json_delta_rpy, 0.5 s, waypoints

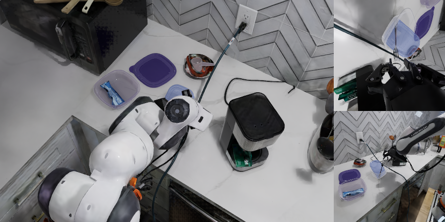R 546 -10 125, 57 7 -82, 65 57 50, 49. Camera -156 -248 1237, 49 24 -84, 44 -90 0

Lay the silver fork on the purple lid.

{"arm": {"position": {"x": 25.1, "y": 5.0, "z": -34.8}, "rotation": {"roll": -0.4, "pitch": -0.1, "yaw": 1.5}, "grip": 0.55}}
